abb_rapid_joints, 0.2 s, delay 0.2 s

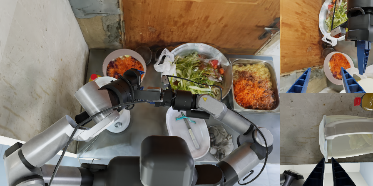R joints -58 -69 46 -119 22 -24 105, 339 61 397, 8 100 0, 0 0 -100, 12. L joints -7 146 47 -108 -37 -52 -45, 361 47 531, 59 -43 -68, -76 0 -65, 54. Camera 47 52 1261, 34 0 -94, 3 -100 1
T_ROB_R: MoveAbsJ [-58.2,-69.0,45.5,-118.7,22.3,-24.4,104.6], vmax, fine, tool0;
T_ROB_R: g_MoveTo 12.0;
T_ROB_L: MoveAbsJ [-7.4,146.2,47.3,-107.8,-37.2,-51.9,-45.3], vmax, fine, tool0;
T_ROB_L: g_MoveTo 54.2;

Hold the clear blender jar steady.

T_ROB_R: MoveAbsJ [-54.5,-62.5,55.7,-112.5,27.3,-29.9,101.4], vmax, fine, tool0;
T_ROB_R: g_MoveTo 11.4;
T_ROB_L: MoveAbsJ [5.7,154.5,46.2,-92.6,-25.8,-64.8,-47.7], vmax, fine, tool0;
T_ROB_L: g_MoveTo 54.8;
